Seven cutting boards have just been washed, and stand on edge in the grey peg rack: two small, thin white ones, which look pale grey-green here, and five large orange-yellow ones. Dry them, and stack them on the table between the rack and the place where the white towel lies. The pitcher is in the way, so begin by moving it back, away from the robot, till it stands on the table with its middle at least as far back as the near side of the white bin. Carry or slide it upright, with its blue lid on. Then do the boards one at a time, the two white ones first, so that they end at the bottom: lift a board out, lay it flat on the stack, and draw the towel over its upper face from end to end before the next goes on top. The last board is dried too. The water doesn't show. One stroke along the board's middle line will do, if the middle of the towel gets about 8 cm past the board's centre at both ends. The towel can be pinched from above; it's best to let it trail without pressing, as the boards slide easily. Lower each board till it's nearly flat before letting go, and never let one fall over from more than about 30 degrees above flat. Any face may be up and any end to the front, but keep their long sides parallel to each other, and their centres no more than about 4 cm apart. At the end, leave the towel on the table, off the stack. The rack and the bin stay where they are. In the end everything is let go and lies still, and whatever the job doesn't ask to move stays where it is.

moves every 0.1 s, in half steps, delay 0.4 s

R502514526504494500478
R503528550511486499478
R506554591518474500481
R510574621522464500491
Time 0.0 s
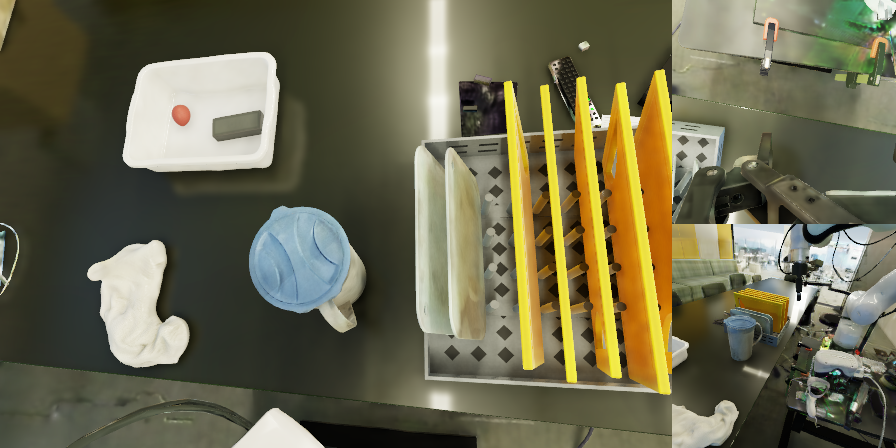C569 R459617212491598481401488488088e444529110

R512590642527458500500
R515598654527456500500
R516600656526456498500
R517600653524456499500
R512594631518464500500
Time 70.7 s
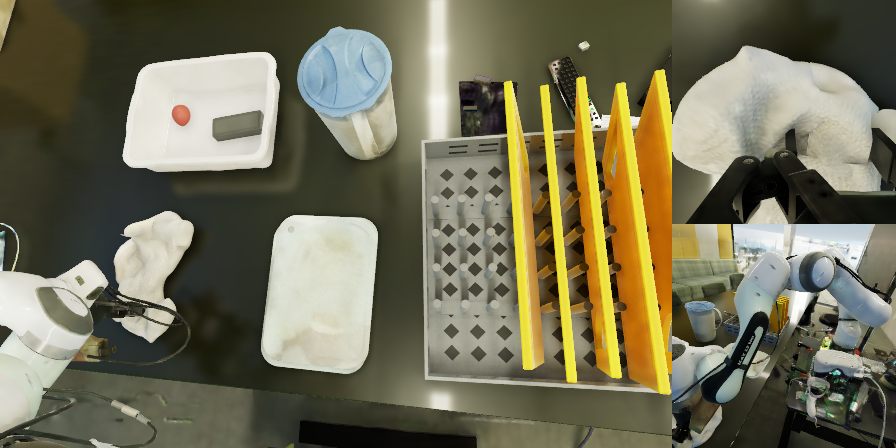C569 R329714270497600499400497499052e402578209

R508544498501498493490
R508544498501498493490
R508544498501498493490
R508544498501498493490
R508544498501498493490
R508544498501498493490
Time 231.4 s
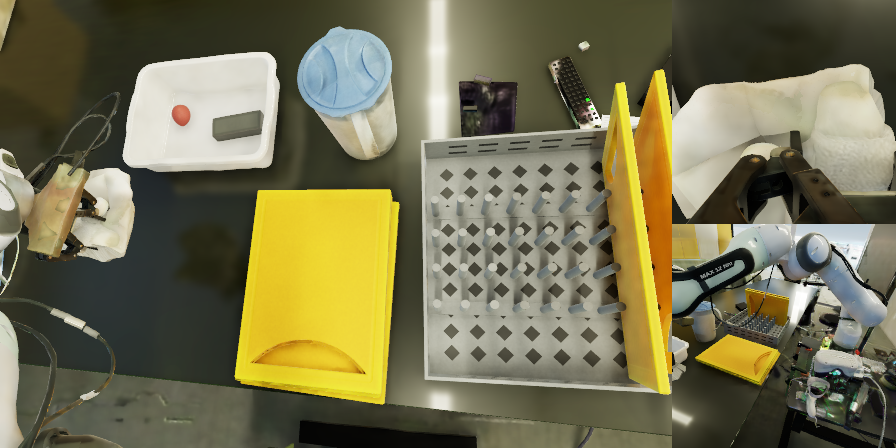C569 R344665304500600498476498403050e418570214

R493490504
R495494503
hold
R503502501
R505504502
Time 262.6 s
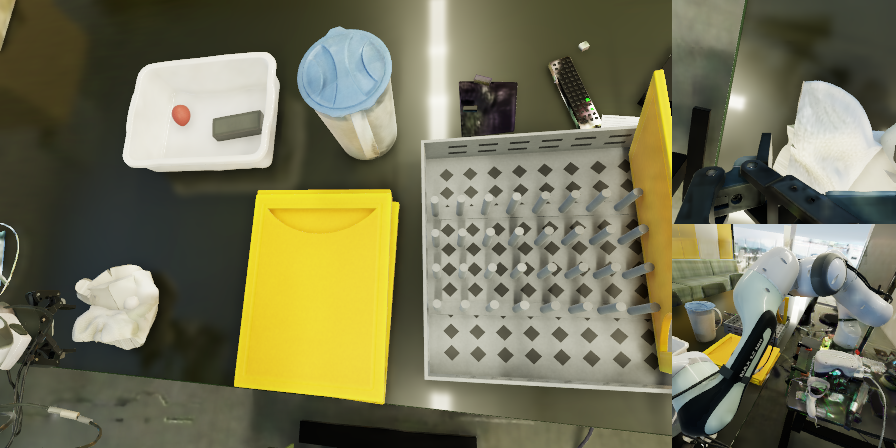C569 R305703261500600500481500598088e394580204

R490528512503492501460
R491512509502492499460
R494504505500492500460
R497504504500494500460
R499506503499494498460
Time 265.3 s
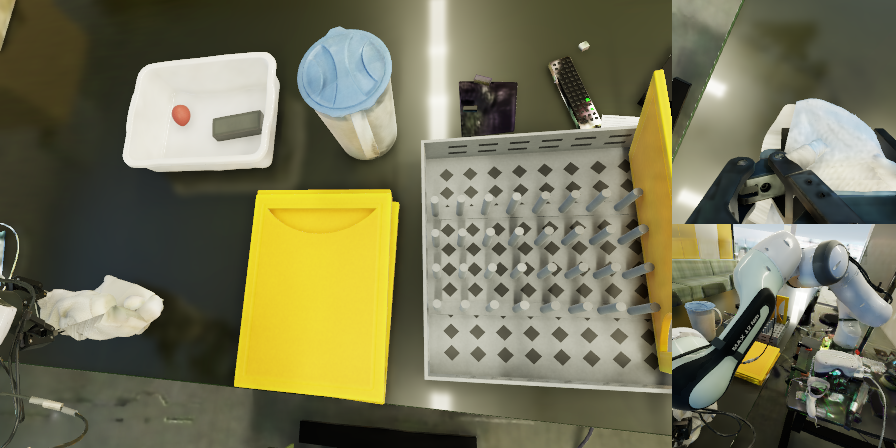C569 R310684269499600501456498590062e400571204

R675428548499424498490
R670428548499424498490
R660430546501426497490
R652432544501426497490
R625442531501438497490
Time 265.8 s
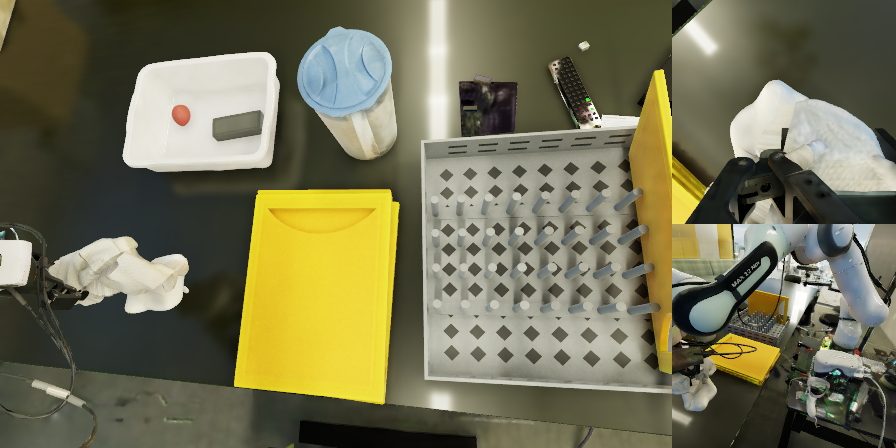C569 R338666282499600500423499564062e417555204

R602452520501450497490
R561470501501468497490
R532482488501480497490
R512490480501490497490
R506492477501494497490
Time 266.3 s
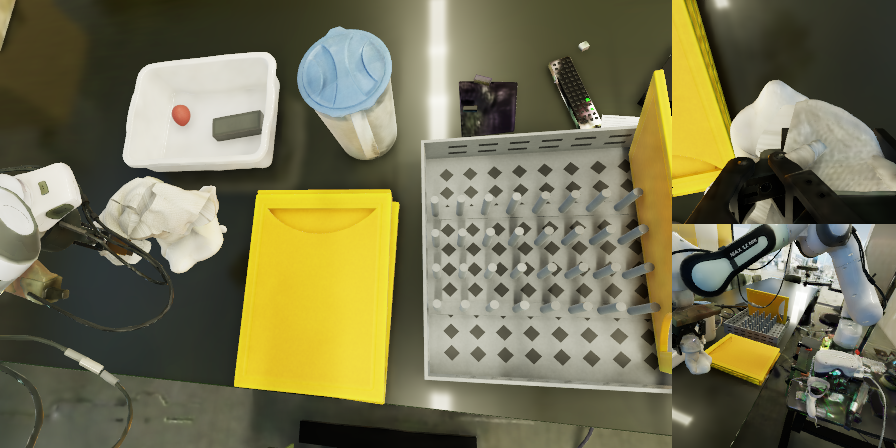C569 R366655296499600500403499526062e432549204

R508492480
R512492483
R513492487
R513492491
R509494495
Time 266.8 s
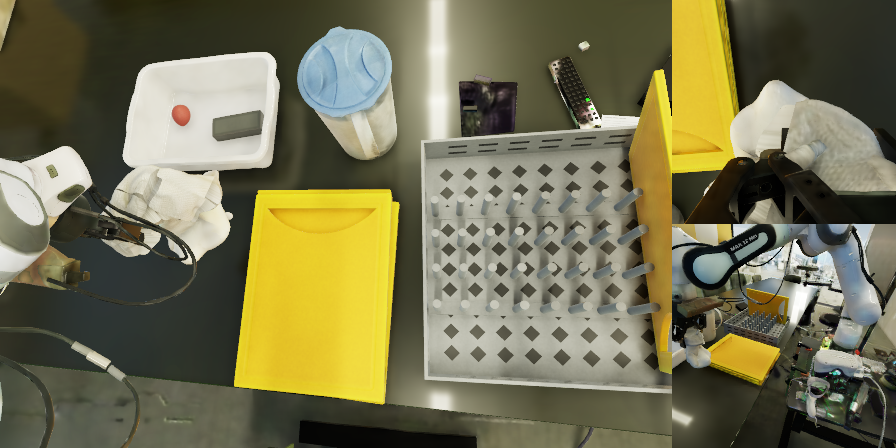C569 R370653297498600499401499516062e434547203

R504498500
hold
R496504506
R496504506
R495504507
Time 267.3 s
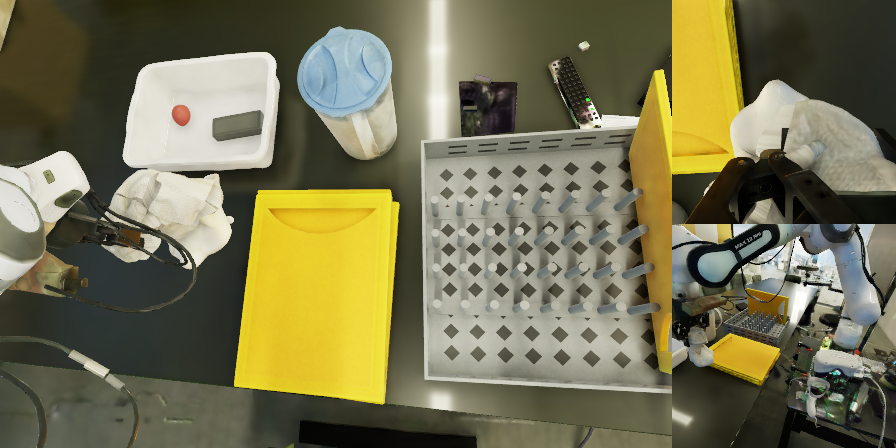C569 R372651294500600499401500515062e435545201

R495504507
R495504507
R495504507
R494504505
R496504504
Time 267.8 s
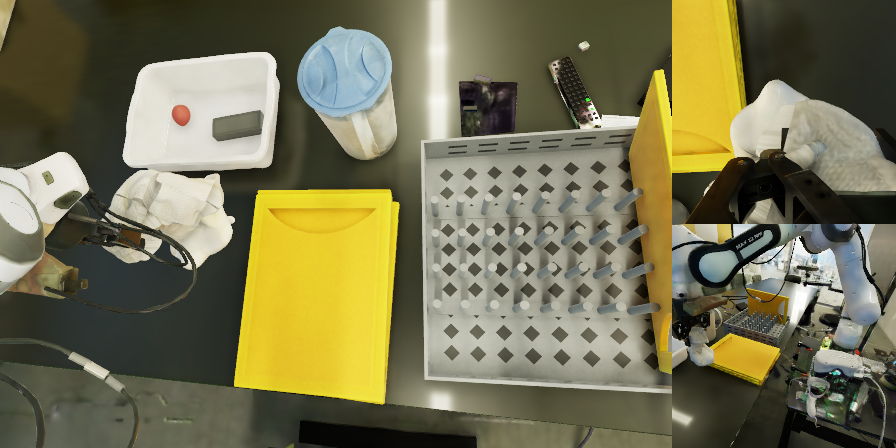C569 R372651294500600499401500514062e435545201

R497504504
R497504504
R497502504
hold
R499498503
R499498503
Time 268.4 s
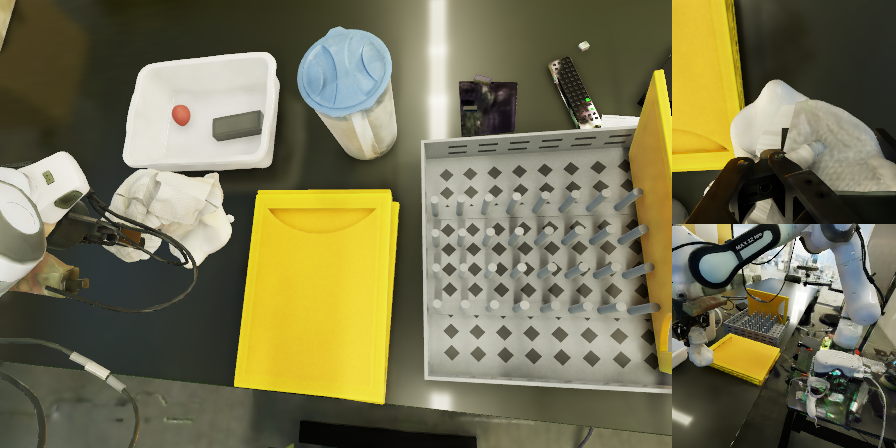C569 R372651295500600500401500514062e435545201

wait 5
R529500503
R558500509
R609502516500498500490
R649504521
R678504519500492500490
R690502516500490500490
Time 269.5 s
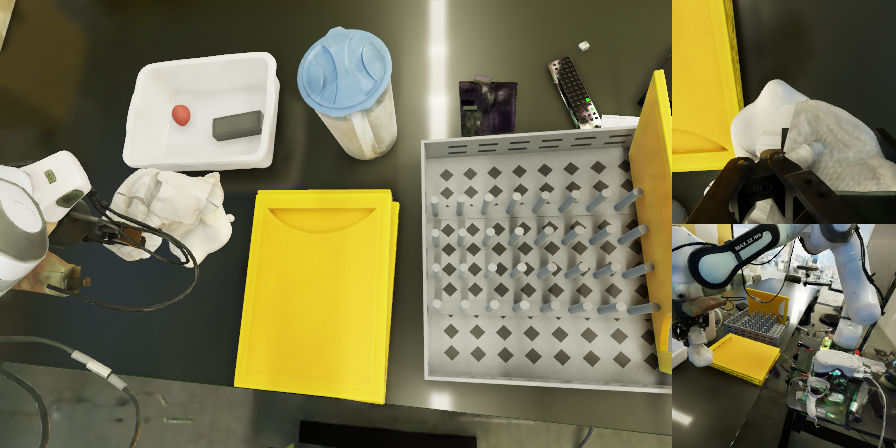C569 R373652295499600500401499515062e436545201

R689498510501490502490
R684496505501490502490
R673508493499490503490
R662522483496490502490
R620552457490492503490e523488484
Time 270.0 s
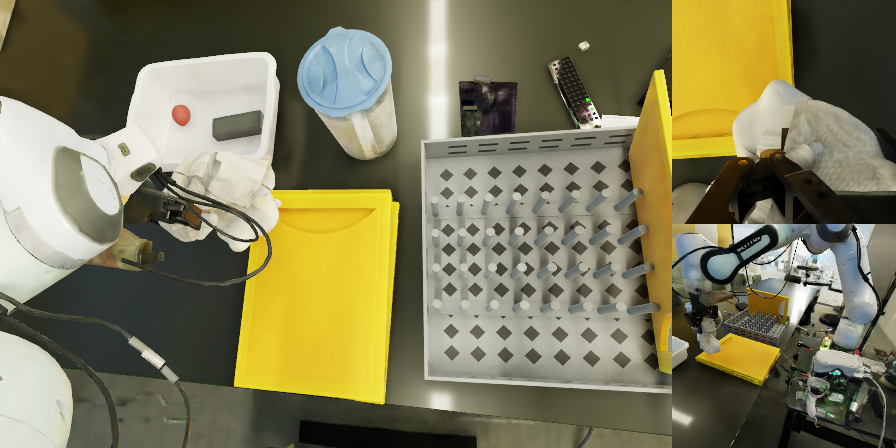C569 R400654303500600500401500515062e446545201

R580578437486492503490e512496494
R534594418484494504490
R507600407482494505490
R493598403483494506490
R491592399483496506490
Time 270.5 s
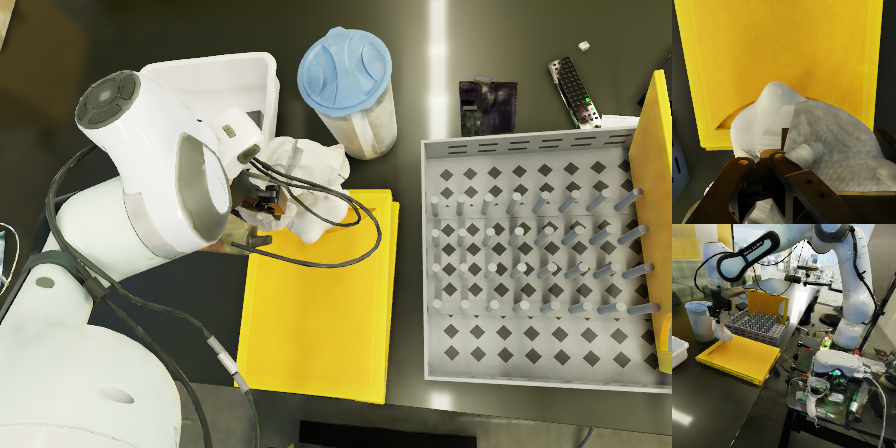C569 R431659304500600497401501513062e455544200

R495586397485496505490
R495586393484498504490
R496578386487498505490
R496568381488500504490
R497548369490500503490
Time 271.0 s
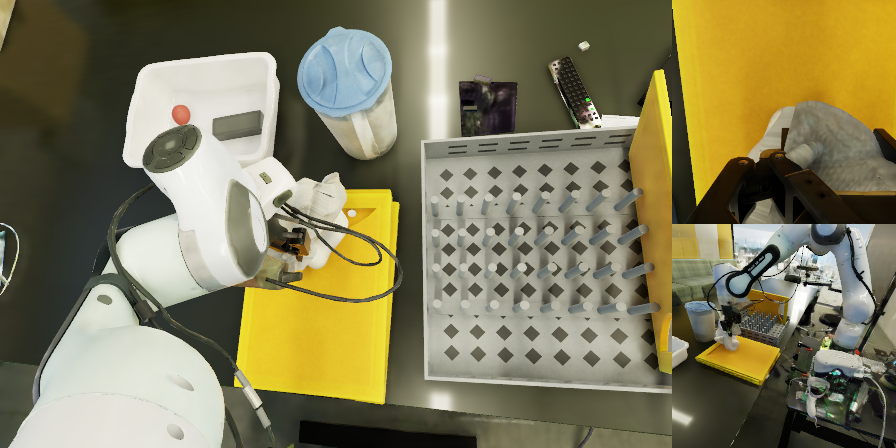C569 R433677289499599485401501511061e457546201

R500532359492502502490
R505516347
R510504338e475432428
R508492339e469426417
R509482341
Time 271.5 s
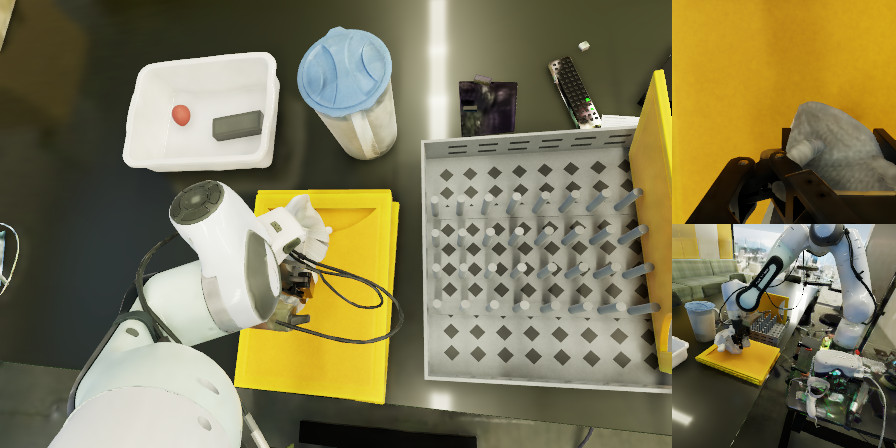C569 R430690272497597477400499509061e457546201

R510480343
R510480343
R510480356
R511482371
R516482409
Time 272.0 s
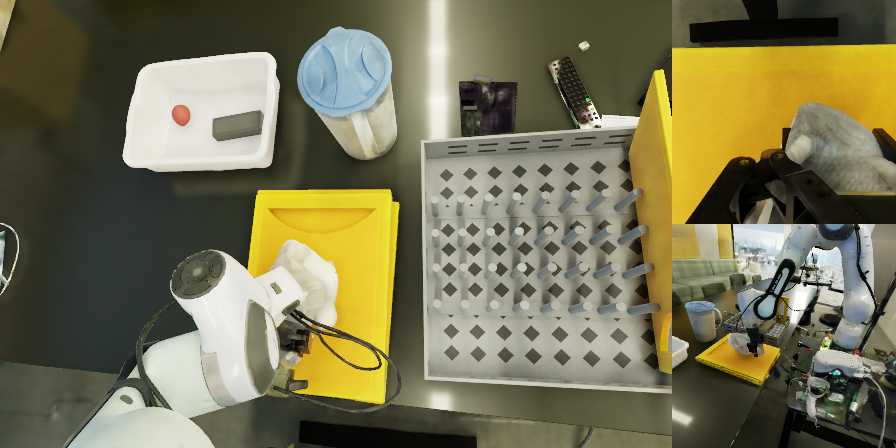C569 R428694248496597474400499510060e455540194

R519484441
R520486465
R518488478
R517490480
R514492484
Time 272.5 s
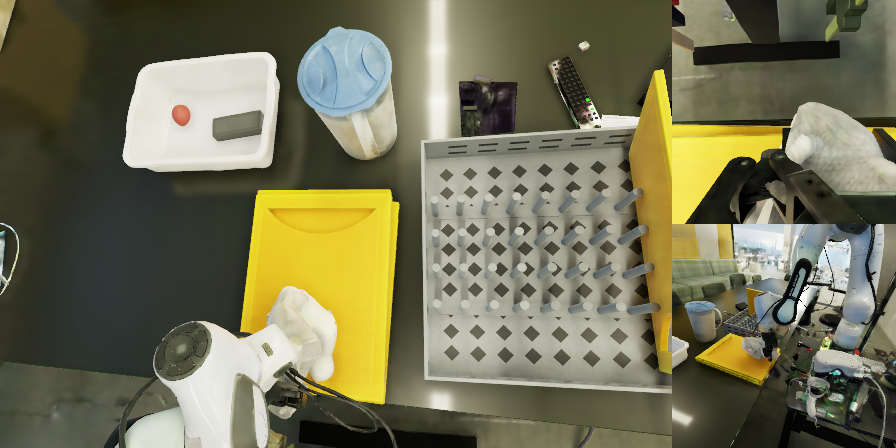C569 R427694228497597474401500510060e451533185

R510494488
R504496494
hold
hold
R496502502
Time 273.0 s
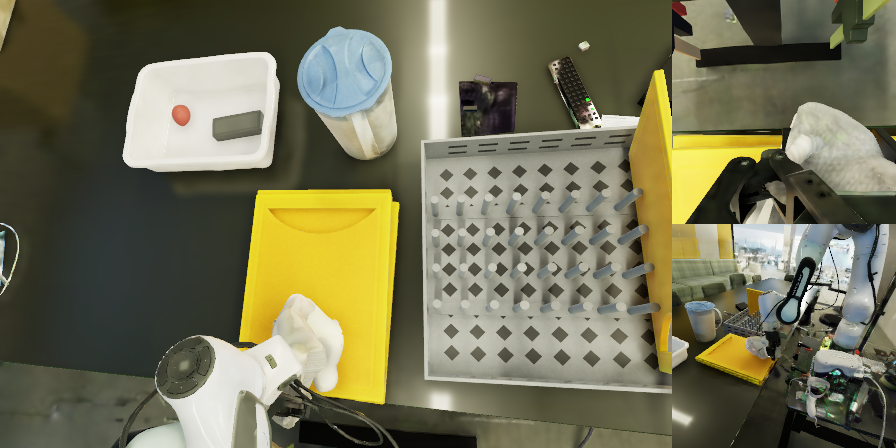C569 R429692225497597475401500511060e450531182

R497504504
R499504503
R499504503
R499504503
R499504503
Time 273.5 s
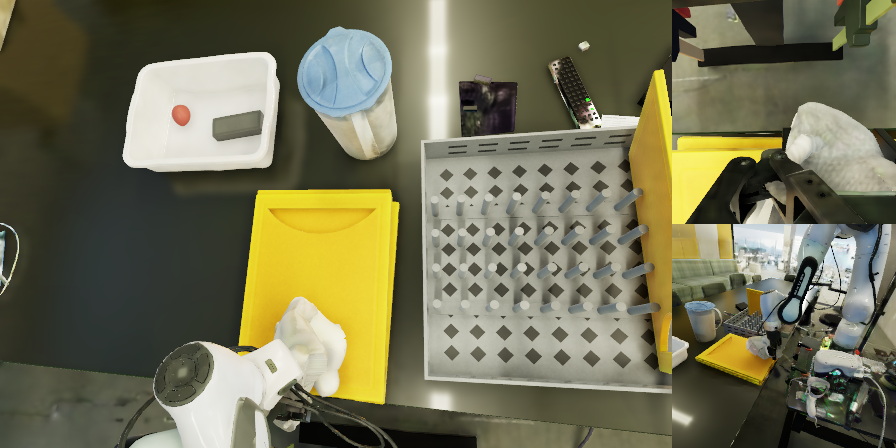C569 R429692224497597476401500510060e449530180

R499504503
R499504503
R499504503
R499504503
R499502503
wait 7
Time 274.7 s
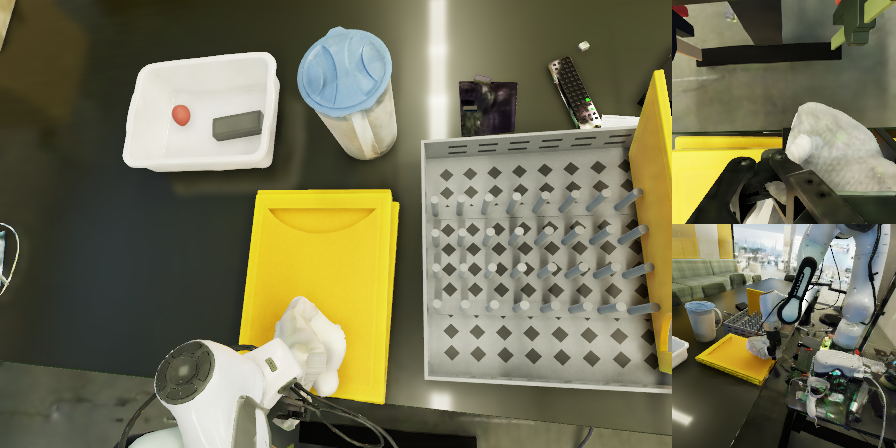C569 R429692224497597476401499510060e449530180

R493472508506498499490
R484444517511498499490
R467398532519496497490
R461358542525494496490
R449336550528492493490
R442326554529492490490
R420346563526494489490
R398368569522496491490
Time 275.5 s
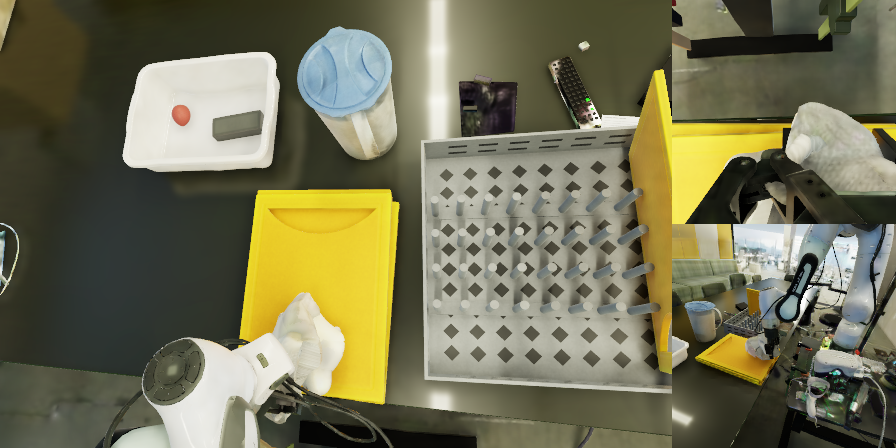C569 R425687229494598480401496510060e446528176

R378410578514498493490
R364444585507502496490
R357478593
R347500600496504500490
R341516606490506503490
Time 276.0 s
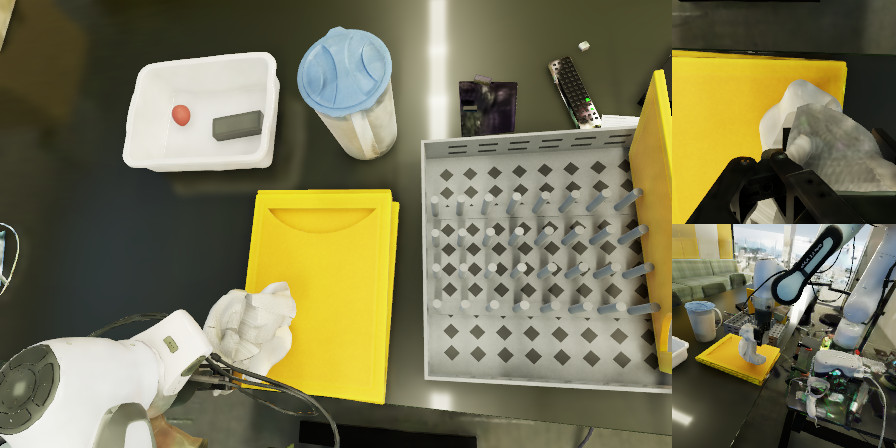C569 R410660243498600498400498505060e434523156

R336522610489508505490
R333524614489508505490
R336524615490508503490
R336522615493506499490e443616652
R334518615494506496490e419626633
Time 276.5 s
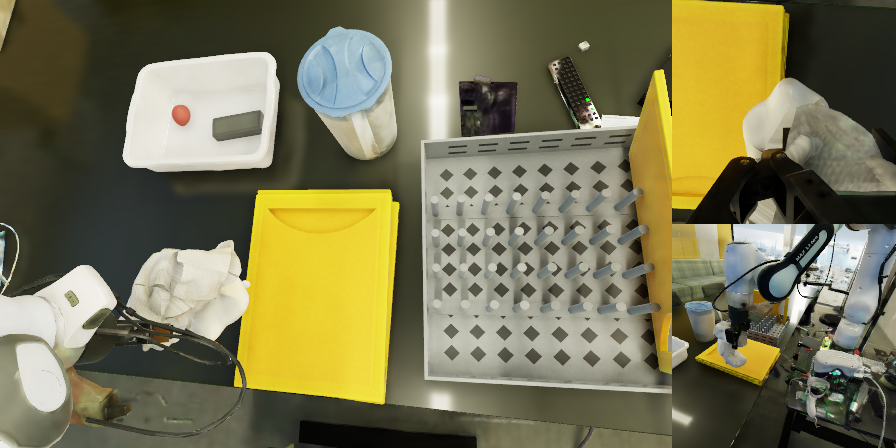C569 R385654260501600504400500503060e436527171

R339514611496506496490
R342510609496506496490
R369508596496506497490
R391506582498506496490
R431502558499506498490
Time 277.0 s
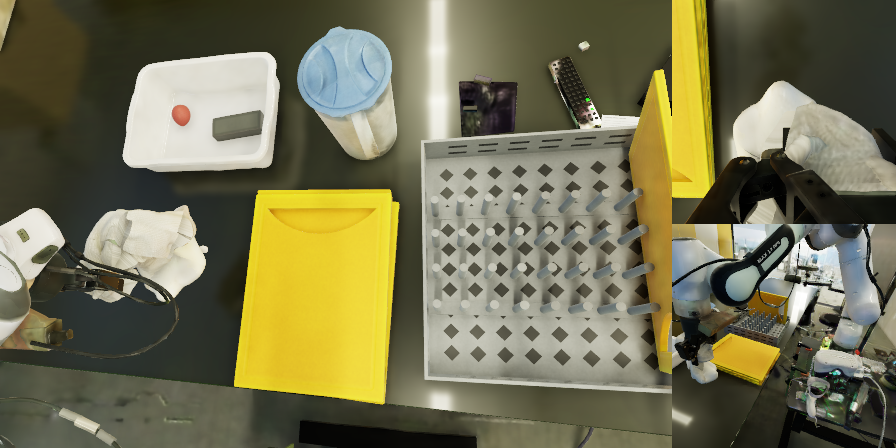C569 R356657280498600501400498503060e433543198

R458496537501506497490
R479488520501506497490
R488482511
R491478505
R491478500
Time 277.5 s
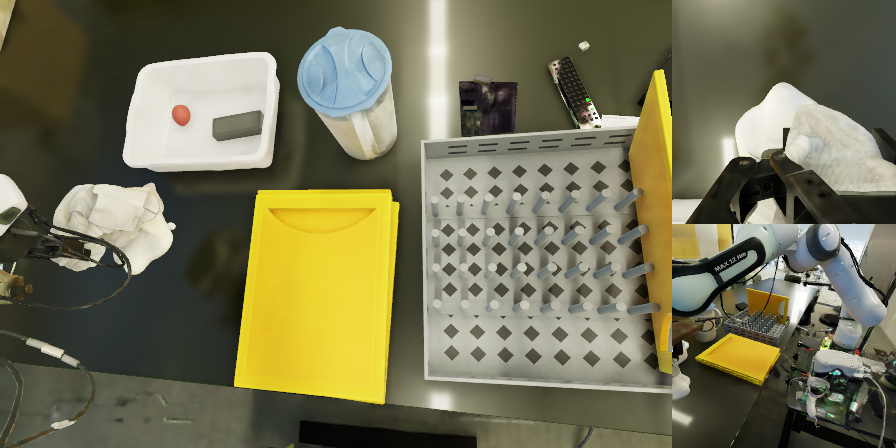C569 R337661293498600499400498504060e419562210

R490484498
R492490497
hold
hold
R505504502
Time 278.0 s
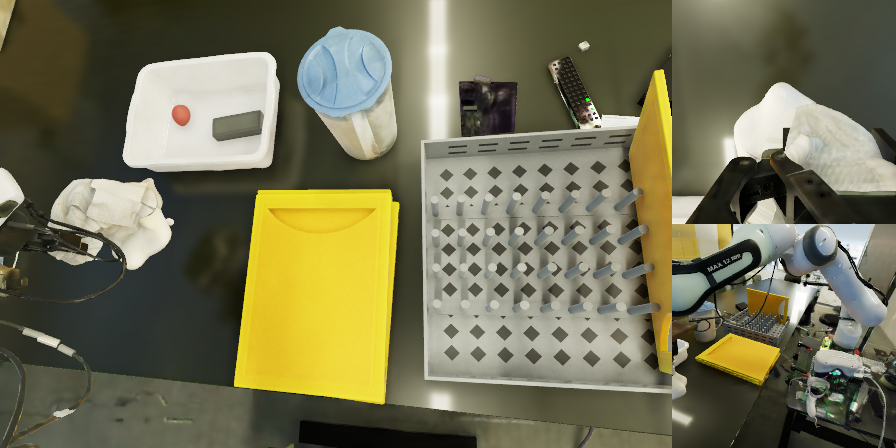C569 R335660295498600499400498505060e417565211

R505504502
hold
hold
hold
hold
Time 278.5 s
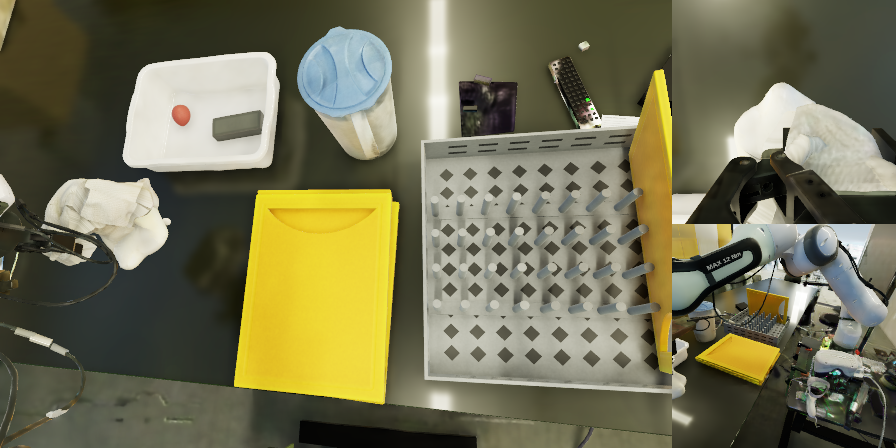C569 R334659295499600500400499506060e416565211

R496524488
R495548478
R490590458
R485624445
R485638436
R486638433
R485628436
R486618437
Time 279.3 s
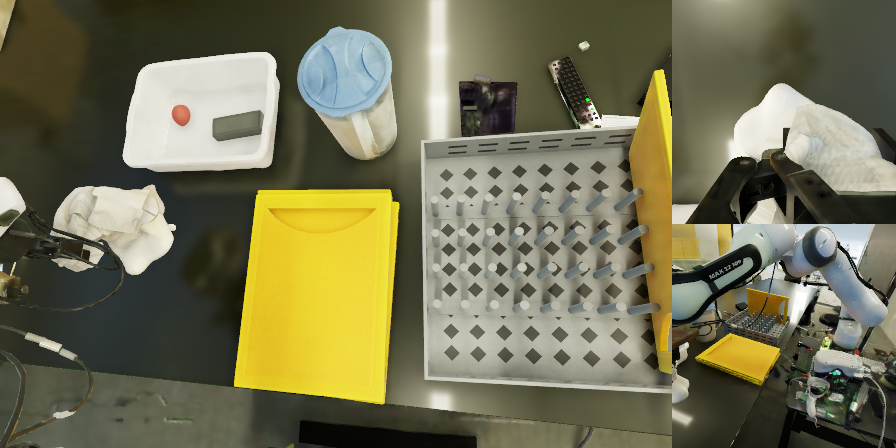C569 R334666292500600499400500506060e416566211

R485612440
R485612440
R489604447e470526498
R492596453e470528498
R494580465
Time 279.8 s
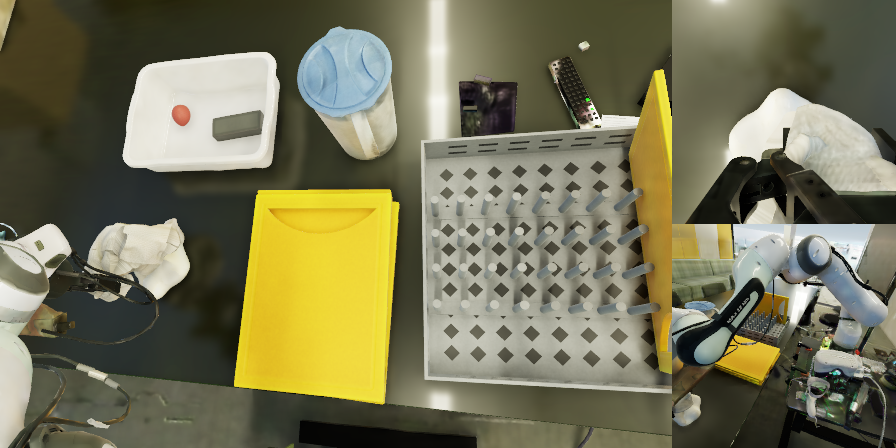C569 R331691280500600498400500506060e414572213

R496570471
R503550480500502500529
R509538487500502500529
R511528490500502500529
R508520494500502500520
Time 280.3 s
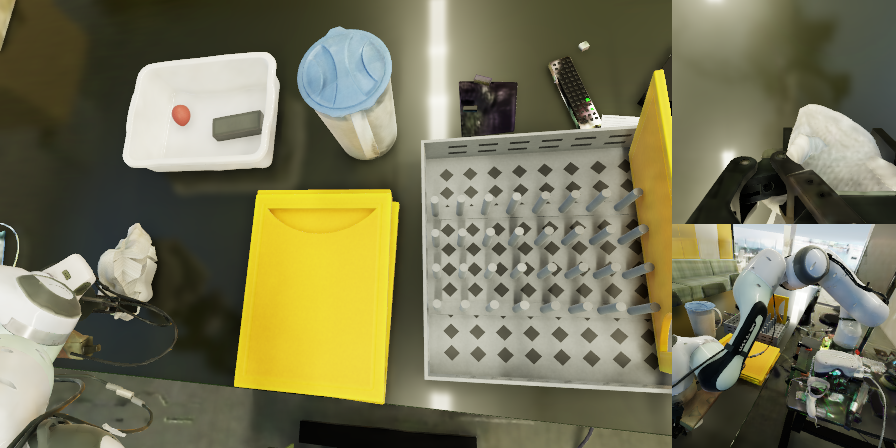C569 R329708272500600500400500505059e410578214

R501510497501500502512
R497502499
R497502499
hold
R500502496
